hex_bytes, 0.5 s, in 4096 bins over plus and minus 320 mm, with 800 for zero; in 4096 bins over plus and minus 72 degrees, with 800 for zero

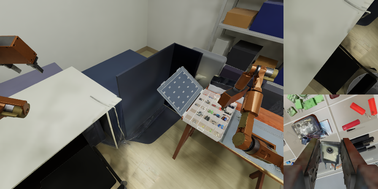R 503 645 517, -1 100 0, 88 1 48, 15. L -454 320 449, 3 94 34, 100 -2 -2, 84. Base. Camera 728, 0 72 70, 100 0 0

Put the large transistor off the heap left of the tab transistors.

A714ED8087F57F95ACDD9800800800800800800007800800800
